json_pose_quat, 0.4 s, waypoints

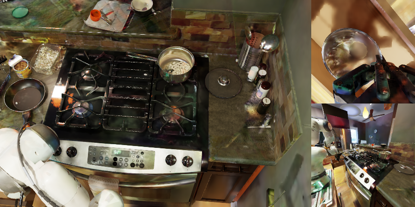R 223 481 106, 15 13 -98, -65 -74 -20, 4. Camera -189 -244 1551, 53 8 -85, 13 -99 -1
{"arm": {"position": [0.223, 0.481, 0.106], "rotation": [0.087, -0.931, 0.352, -0.046], "gripper": 0.004}}

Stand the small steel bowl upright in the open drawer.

{"arm": {"position": [0.221, 0.489, 0.077], "rotation": [0.095, -0.930, 0.353, -0.037], "gripper": 0.000}}
